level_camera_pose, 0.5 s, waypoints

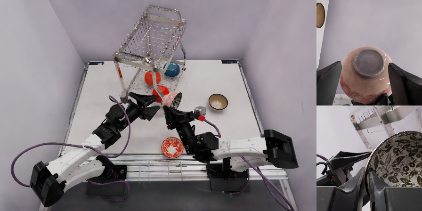R 20 610 360, -38 -34 86, 71 48 51, 6. L -31 652 411, 67 9 74, -5 -99 16, 69. Camera 949, -2 86 52, 100 3 0
R505652340462466586571548551006 L492663353567509574495401516069

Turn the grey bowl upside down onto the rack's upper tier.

R505652340462466586572548551000 L499662355569509572500401512070
